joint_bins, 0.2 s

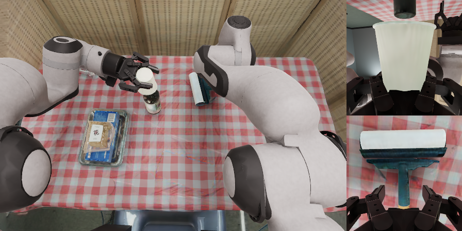R joints 6 44 -2 -85 2 128 -143, 714 -195 76, -1 0 -100, 98 19 -1, 65. L joints 6 34 1 -96 -72 78 -90, 587 62 279, -25 -96 -10, 97 -25 3, 50. Camera 235 -27 863, 36 2 -93, 5 -100 0

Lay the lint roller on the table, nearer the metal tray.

128 128 127 128 129 128 128 195 127 128 128 126 127 130 126 149
